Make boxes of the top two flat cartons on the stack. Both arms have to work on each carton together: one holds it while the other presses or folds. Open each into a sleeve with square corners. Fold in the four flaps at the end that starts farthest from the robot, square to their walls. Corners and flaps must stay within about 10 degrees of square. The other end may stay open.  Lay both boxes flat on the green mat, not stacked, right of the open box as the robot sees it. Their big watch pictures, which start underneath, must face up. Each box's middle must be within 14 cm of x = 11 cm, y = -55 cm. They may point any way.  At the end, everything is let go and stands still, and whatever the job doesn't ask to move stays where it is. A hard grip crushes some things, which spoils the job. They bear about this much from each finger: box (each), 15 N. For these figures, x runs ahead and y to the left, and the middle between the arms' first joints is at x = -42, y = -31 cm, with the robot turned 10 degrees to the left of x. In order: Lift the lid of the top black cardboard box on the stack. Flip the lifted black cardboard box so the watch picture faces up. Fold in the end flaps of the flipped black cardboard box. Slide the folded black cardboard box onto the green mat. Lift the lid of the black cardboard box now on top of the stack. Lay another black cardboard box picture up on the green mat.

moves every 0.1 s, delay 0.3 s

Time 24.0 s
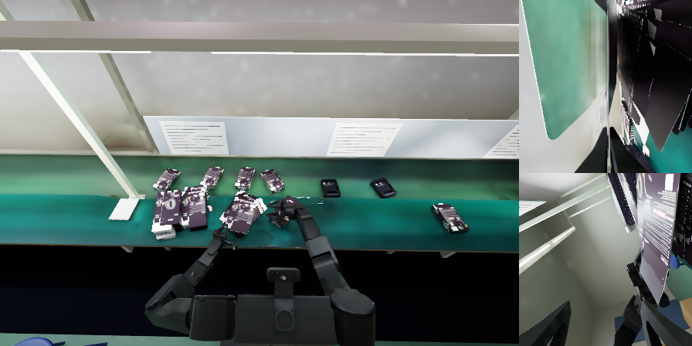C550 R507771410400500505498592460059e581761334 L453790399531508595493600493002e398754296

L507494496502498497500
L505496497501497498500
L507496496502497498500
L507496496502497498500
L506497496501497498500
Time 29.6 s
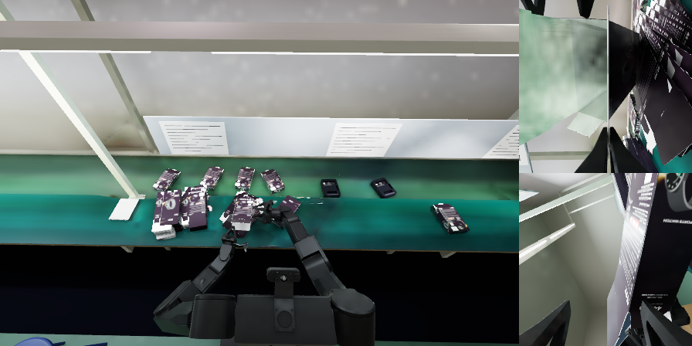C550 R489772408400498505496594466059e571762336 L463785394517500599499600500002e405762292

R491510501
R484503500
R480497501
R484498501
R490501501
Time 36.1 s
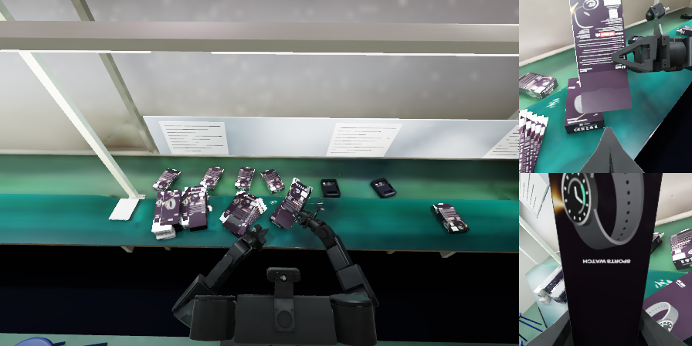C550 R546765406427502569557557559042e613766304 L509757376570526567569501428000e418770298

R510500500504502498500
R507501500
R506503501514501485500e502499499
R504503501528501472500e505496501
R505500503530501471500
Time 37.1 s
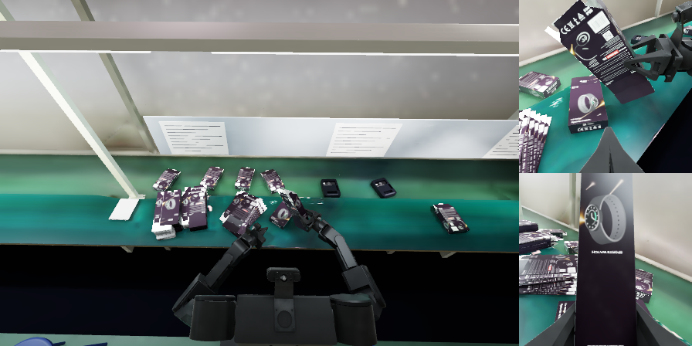C550 R552767406431501573571479567042e619762302 L508757377569526568570501429000e418770298

R497496499531499469500
R497496499532498469500
R498497500531499469500
R499499501531500469500
R499500501517499483500
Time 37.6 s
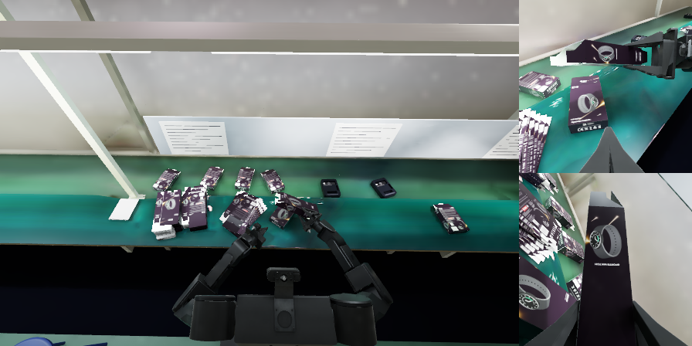C550 R552766406432501573533411532042e623758304 L508757377569526568570501429000e418770298

R500503502502500497500
R504503504
R503503504
R503503504
R503503503
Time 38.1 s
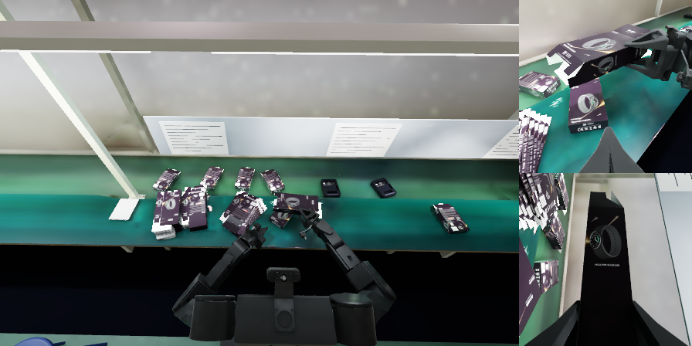C550 R550764405430498571501400499042e625755306 L508757377569526568570501429000e418770298

R502502503
R501501502
hold
hold
hold
hold
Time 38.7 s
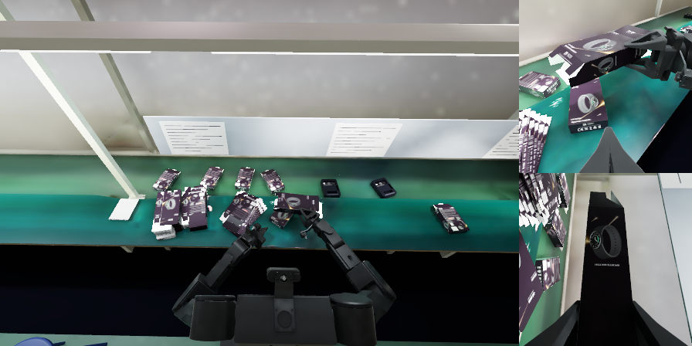C550 R551764406431499572501400500042e625755307 L508757377569526568570501429000e418770298

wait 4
R501500496499493500500 L500500502500502500500
R502500493500486500500 L500500504500505500500
R508500495500486499500 L497501507500505501500
R512502496499488499500 L495502508500504502500
R510502494500487499500 L494504508500504502500
R508503494500486499500 L495503508500504502500
R508503495499487499500 L494504508500504502500
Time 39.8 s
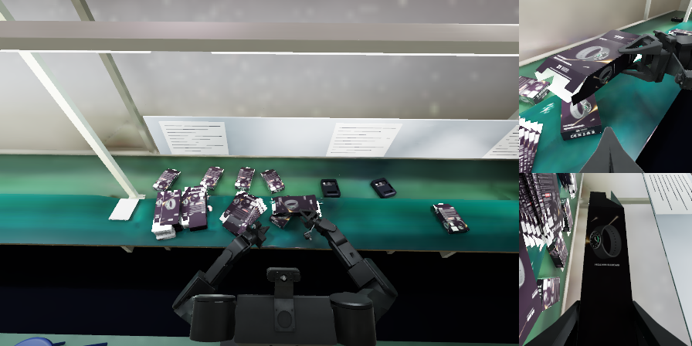C550 R550764403418499557501400500042e626752309 L510756378574525562564499424000e418769301

R509502496499487499500 L494504507500505502500
R509502495500487499500 L494505507500504503500
R508502496500489499500 L495505507500503502500
R506502498499493499500 L497504503500503501500
R504502497499492500500 L496506501
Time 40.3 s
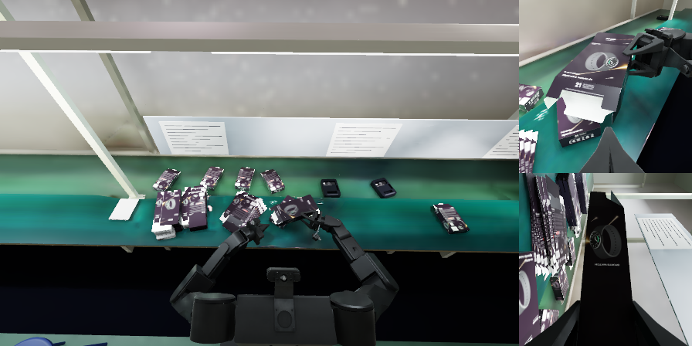C550 R551764398406499533501400500042e627749313 L510756381580525555557499418000e415765305

R504500494500488500500 L497505500
R503501498500492500500 L498504499
R501500502 L498504498
R498501500 L498504498
R496501499 L499504498
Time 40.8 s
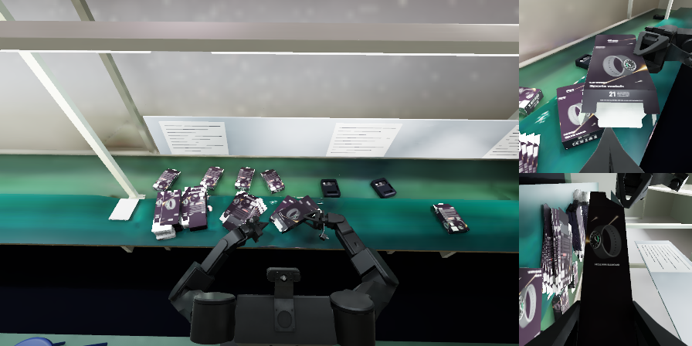C550 R554765395401501512499400500042e627745317 L509756383581525553555500416000e414764308

R495500499 L501503498
R496500499 L501502499
R497500499
hold
hold
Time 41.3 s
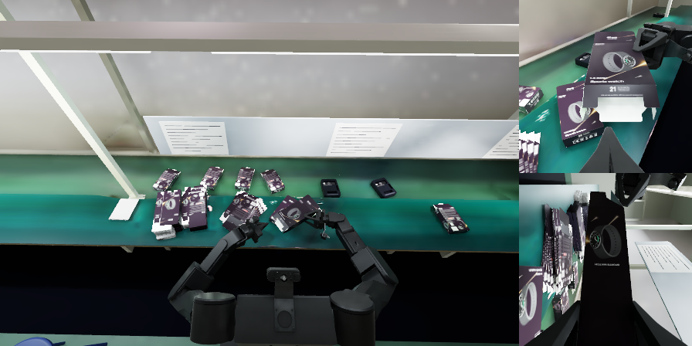C550 R555765395401501511499400500042e627745318 L509757383581526553554500416000e413763308

hold
L514499497499500500490
L529497494
L533492492501502498500
L537488489501503496500
L535488491501501497500
L534487490502502496500
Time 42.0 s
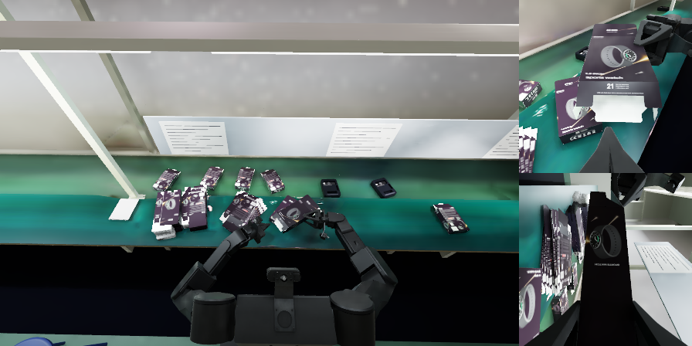C550 R554765395401501511499400500042e626745318 L513759382580529553555499417000e417765309

L526496492502502497500
L513508498
L511517501
L512524504
L513521503
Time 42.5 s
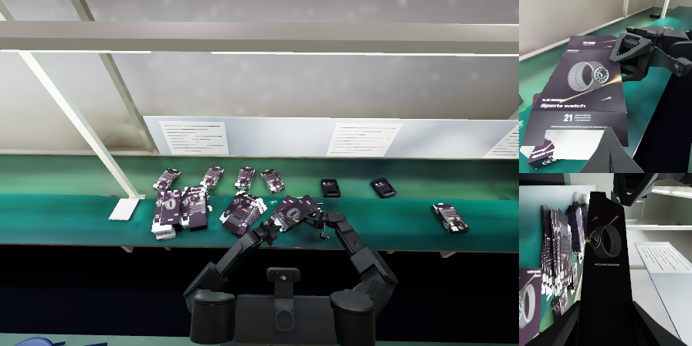C550 R554765395401501511499400500042e626745318 L526758380581526552554498416000e427770311

L512518502
L510511501
L509508500
L495503490
L482500481
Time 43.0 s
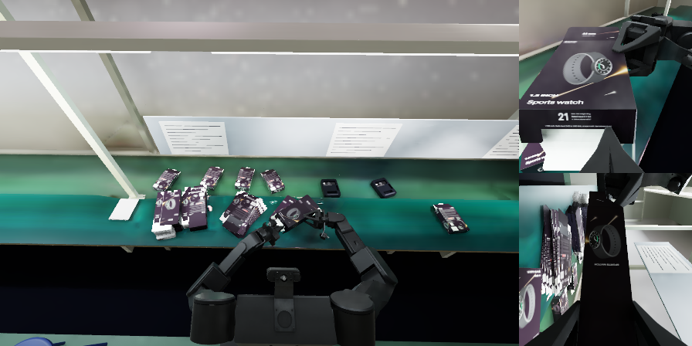C550 R554765395401501511499400500042e626745318 L529765383581525553555499416000e429771311

L484499471
L490494468
L511490471501501497500
L522491476502501497500
L524494489
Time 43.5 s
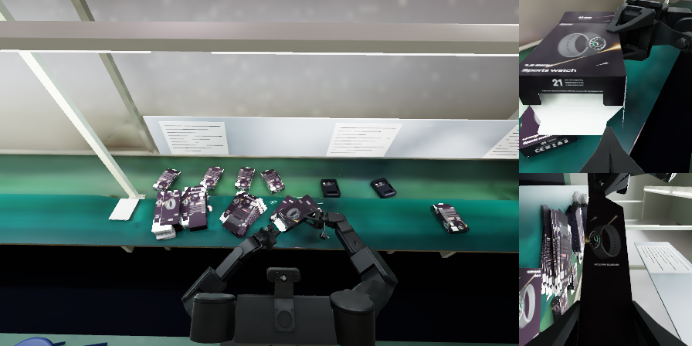C550 R554765395401501511499400500042e626745318 L525769377581528552554498416000e426772306

L523495495499502497500
L505498511
L494500521
L490500530
L490498533
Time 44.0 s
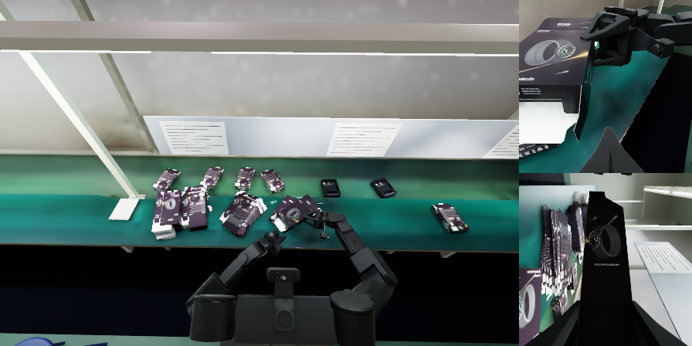C550 R554765395401501511499400500042e626745318 L531767371582526551553498415000e430774304

L493500526
L495499521
L498498514
L500496512
L485495509
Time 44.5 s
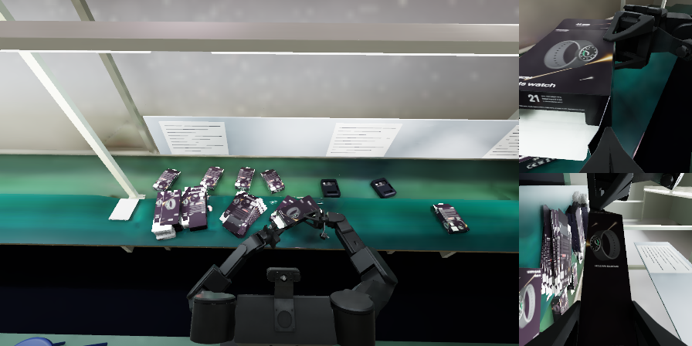C550 R554765395401501511499400500042e626745318 L530768381582526550553498415000e430772310

L469494508
L470495508502497500500
L472495513
L475494516
L470494523
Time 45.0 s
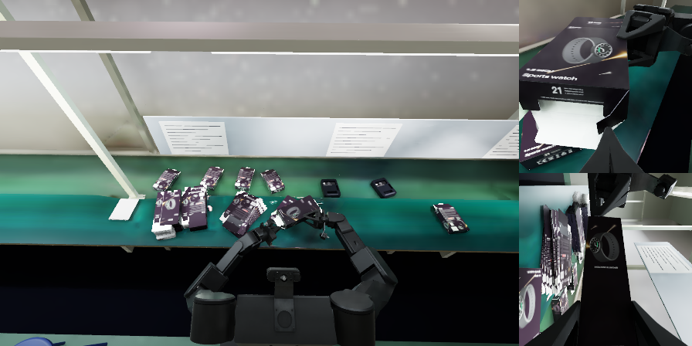C550 R554765395401501511499400500042e626745318 L526768384583526550552496415000e428770311

L468498535500497501500
L477500539
L486500533
L497500525
L509499518
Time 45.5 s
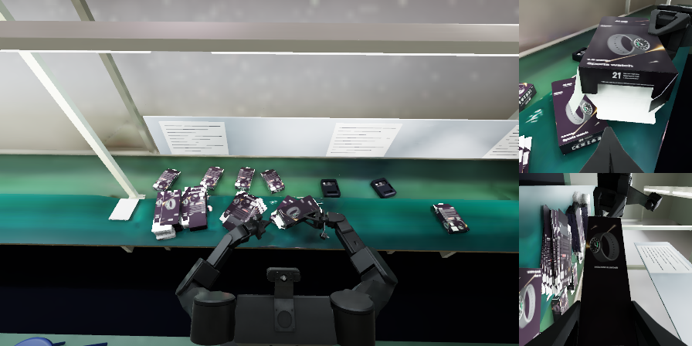C550 R554765395401501511499400500042e626745318 L513768393583526550552498415000e420765313

L517497502
L524495485
L526498477
L531498474501503498500
L528499479500503498500
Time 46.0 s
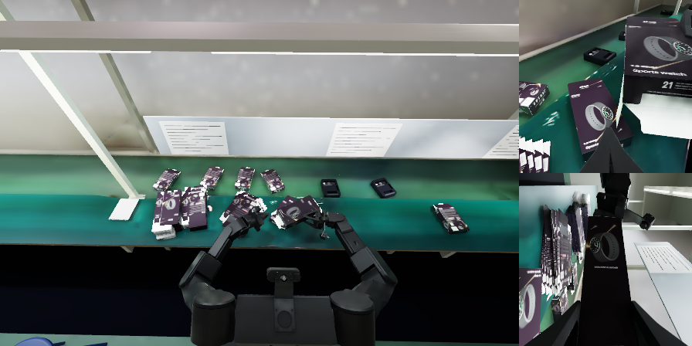C550 R554765395401501511499400500042e626745318 L511768403580527553556498417000e422763319

L523496484
L517496489
L515497490
L508498487
L502498484
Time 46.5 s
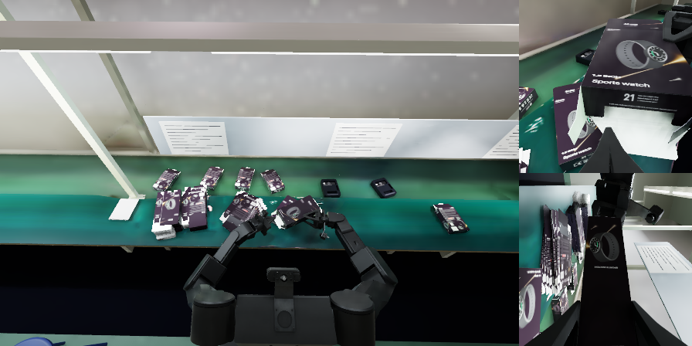C550 R554765395401501511499400500042e626745318 L520768397581526552555498416000e427766317

L498499483
L496498486
L494498489
L495497490
L495496490
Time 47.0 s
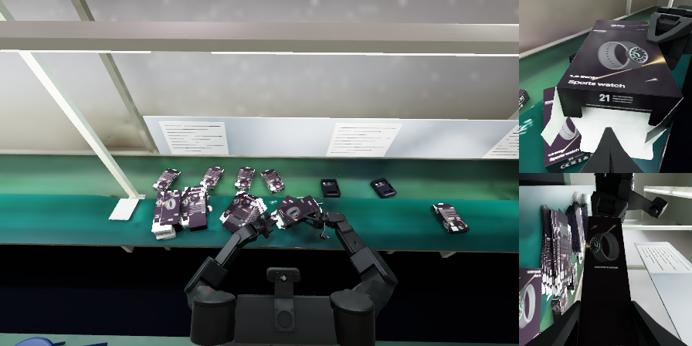C550 R554765395401501511499400500042e626745318 L522768393582526551553498415000e427768315

L494497491
L495497493
L497496495
L499495496
L499496496
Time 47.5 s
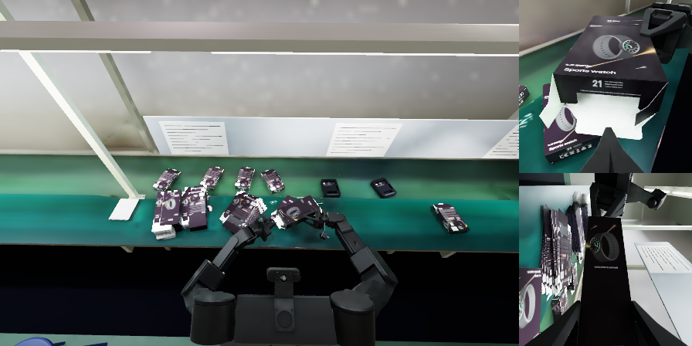C550 R554765395401501511499400500042e626745318 L520769389582526551553498415000e425768312

L499497497
L499497497
L500497497
L500498498
hold
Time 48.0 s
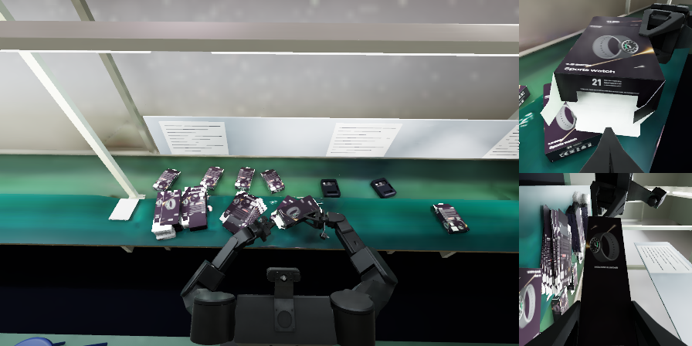C550 R554765395401501511499400500042e626745318 L519768389582526551553498415000e424768312

hold
hold
L498498501504503493500
L495495501509505487500
L487506507507504488500
L484512508506504488500
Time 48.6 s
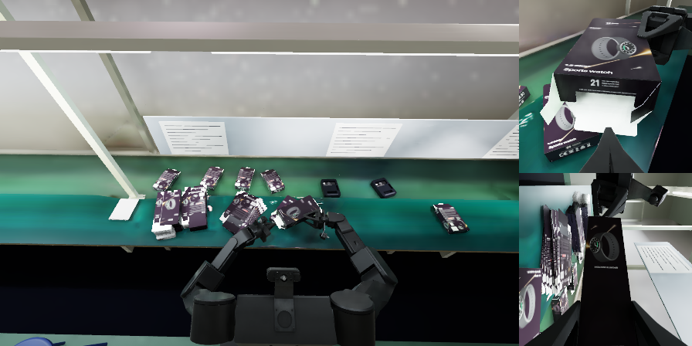C550 R554765395401501511499400500042e626745318 L520766388584521550552498414000e424769311

L489513509522501505540
L493513509538497521540
L497500504542499521540
L502499499543500524532
L506492497544501523519
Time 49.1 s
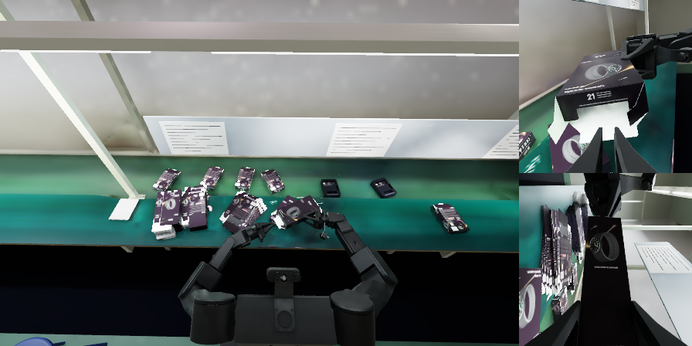C550 R554765395401501511499400500042e626745318 L516766388589498545544525414020e422768310

L506491497545502522508
L506495497544502523500
L505498498544501524500
L516498506524501513500
L525501513503501502500
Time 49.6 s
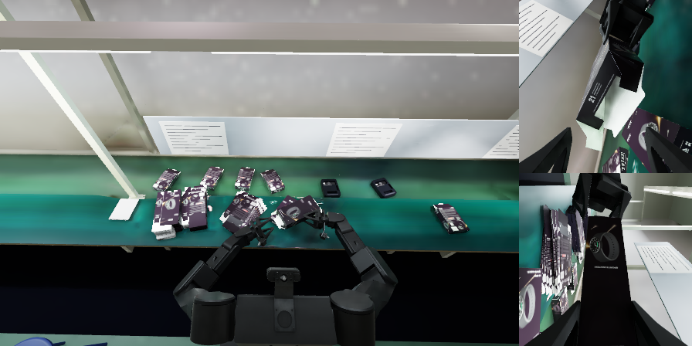C550 R554765395401501511499400500042e626745318 L515767389588498547518594470062e418764312

L528500517
L521501511
L514503510
L513504511
L516502511
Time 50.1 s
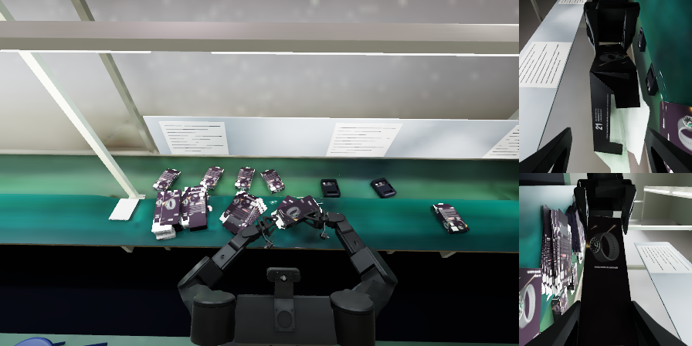C550 R554765395401501511499400500042e626745318 L522764391589496545505600500062e422764317

L516500508
L512502507
L510503508
L511502508
L512500507
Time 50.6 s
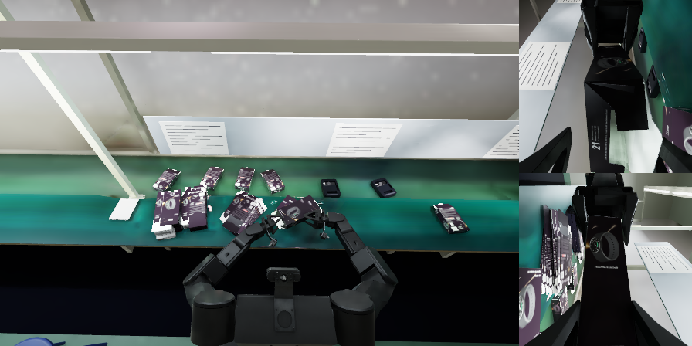C550 R554765395401501511499400500042e626745318 L528765393589496545505600500062e427764321

L512501507
L509502506
L506502504
L505501503
L505501503
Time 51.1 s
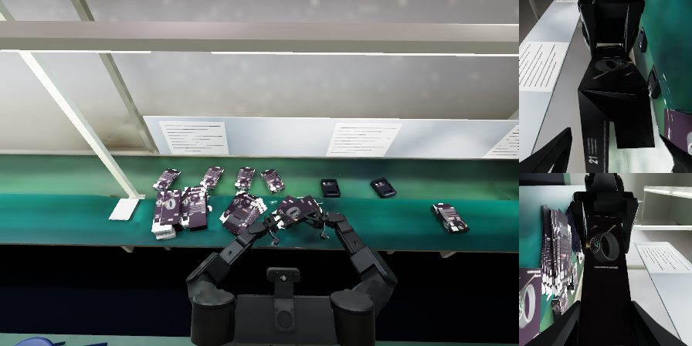C550 R554765395401501511499400500042e626745318 L531765395589496545504600500062e429765323

L505501503
L505501503
L503500503
L502501502
hold
hold
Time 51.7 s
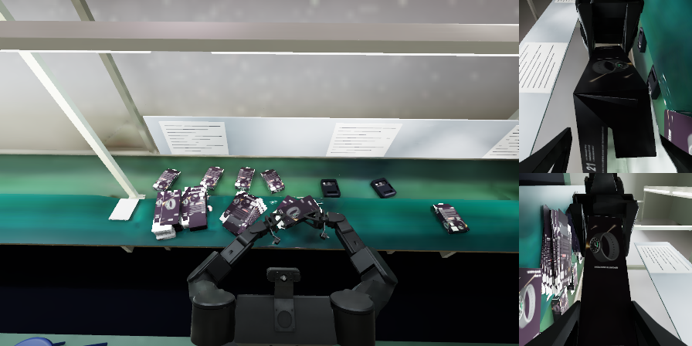C550 R554765395401501511499400500042e626745318 L532765396589497545504600500062e430764324

hold
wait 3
L500500500500500500495
L500499500500500500495
L500499500500500500495
L500500499500500500495
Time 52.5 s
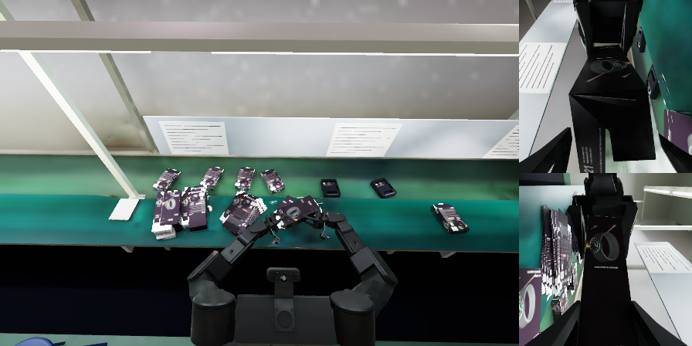C550 R554765395401501511499400500042e626745318 L532765396589497545503600500061e430764324

L500500499500500500495
L500499499500500500495
L500500499500500500495
L500499499500500500495
L500499499500501500495
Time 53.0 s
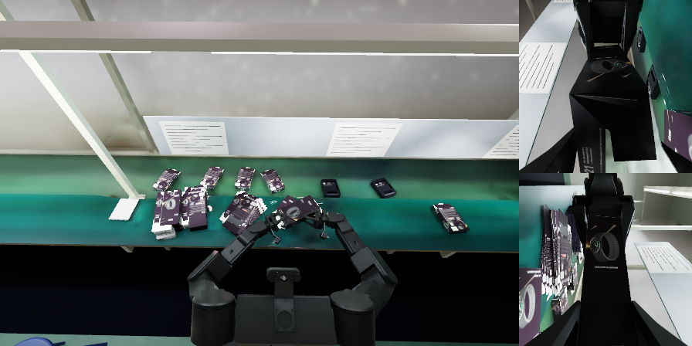C550 R554765395401501511499400500042e626745318 L532765396589497545503600500051e430764324

hold
hold
hold
hold
hold
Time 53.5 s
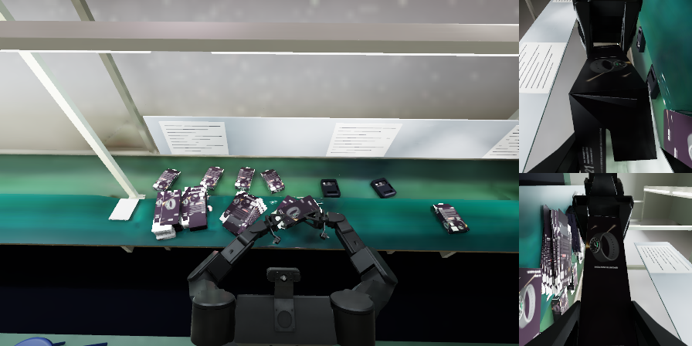C550 R554765395401501511499400500042e626745318 L532765396589498545503600500042e430764324

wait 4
R500500500500500500521
R500500500500500500521
R500500500500500500512
hold
hold
hold
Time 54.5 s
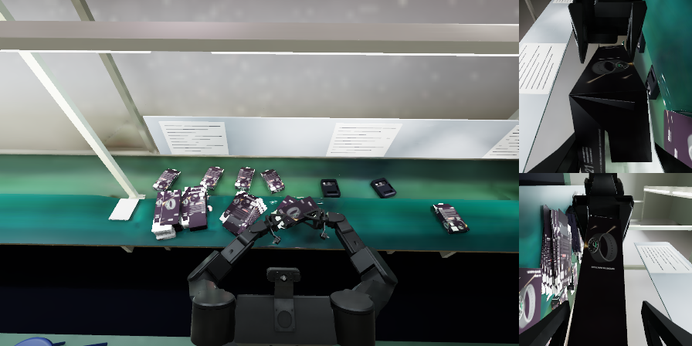C550 R554765395401501511499400500061e626745318 L532765396589498545503600500042e430764324

R500500502500509500500
R500500504500517500500
R500500495500516500500
R505500497500517499500
R506496499501517499500
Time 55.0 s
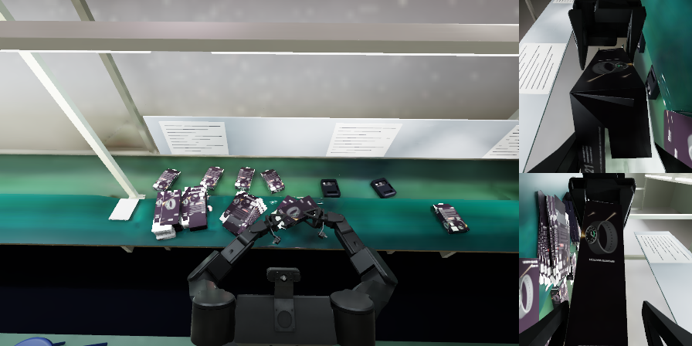C550 R554765398402500519500400500061e626746318 L532765396589498545503600500042e430764324

R503496498501517499500
R502497497501517500500
R502497497501517500500
R502497499501517499500
R501495499501517500500
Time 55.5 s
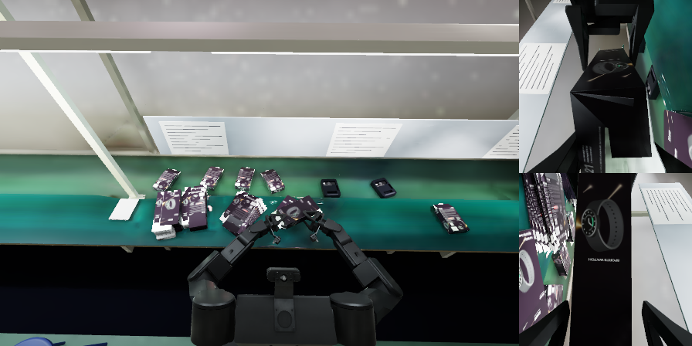C550 R554765400414500551501400501061e630749308 L532765396589498545503600500042e430764324

R499495499501517500500
R498496498501516500500
R494495498501516502500
R494496499500517502500
R495496498500509501500
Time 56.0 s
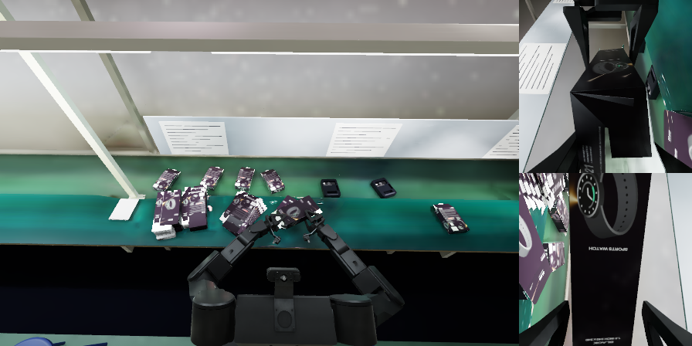C550 R557766402441501581499400500061e629753301 L532765396589498545503600500042e430764324

R494495496
R501497499
R501498499
R502498499
R501498499
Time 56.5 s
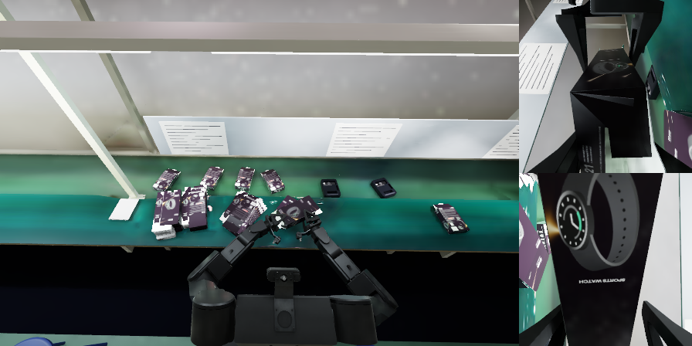C550 R556765402457501590500400501061e625758299 L532765396589498545503600500042e430764324

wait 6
R499501502
R499502504
R500502504500500500495
R500501503500500500495
R500503503500500500495
R500503503500500500495
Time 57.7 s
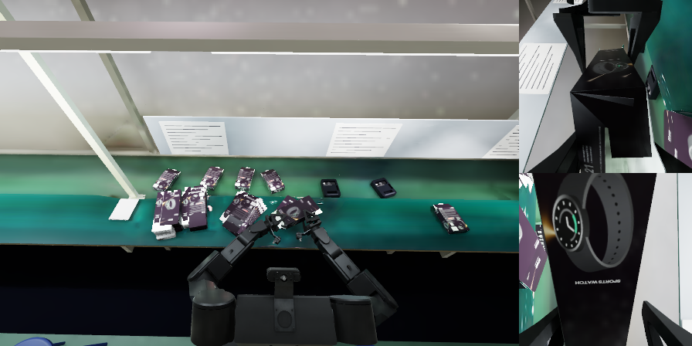C550 R556765402456500590500400500061e625758299 L532765396589498545503600500042e430764324

R501503503499501500495
R500503503499501500495
R499501502500500501495
R499501502500500501495
R501500502500500500495
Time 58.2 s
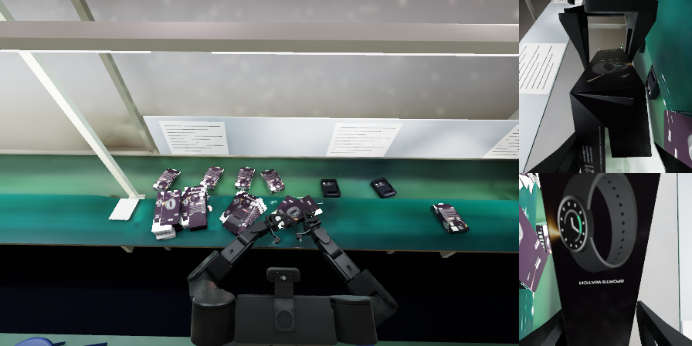C550 R556765402456500590500400500052e625758299 L532765396589498545503600500042e430764324

R500499501500500500495
R500498501500500500495
hold
hold
hold
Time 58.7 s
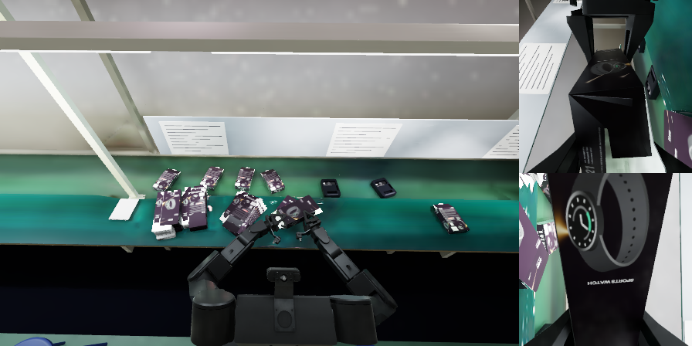C550 R556765403456500590500400500042e625758299 L532765396589498545503600500042e430764324

hold
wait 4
L500500500500499500521
L500501500500500500521
L500501500499500500511
hold
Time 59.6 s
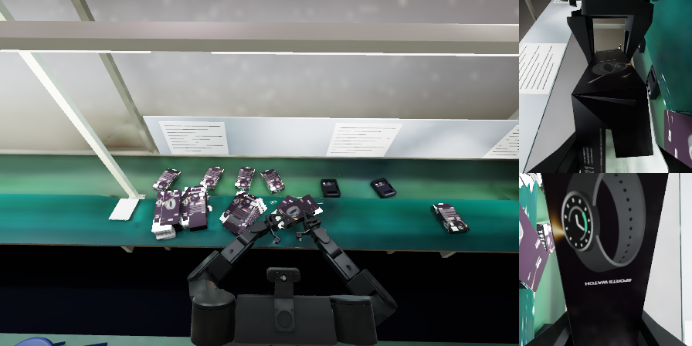C550 R556765403456500590500400500041e625758299 L532765396589498545503600500047e430764324

hold
hold
L490501495
L480501490
L473500486
L472503485
